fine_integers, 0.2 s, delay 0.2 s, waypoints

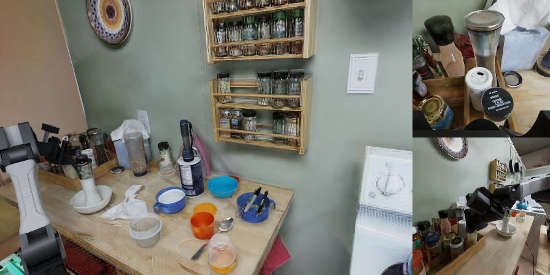R 338 474 107, 88 -3 -47, -5 -100 -4, 46. Camera -158 -602 548, 77 53 -36, 54 -84 -9
33813,47375,10701,-26830,1060,-16102,4577

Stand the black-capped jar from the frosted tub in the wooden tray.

33785,46537,9257,-27382,642,-15826,3467
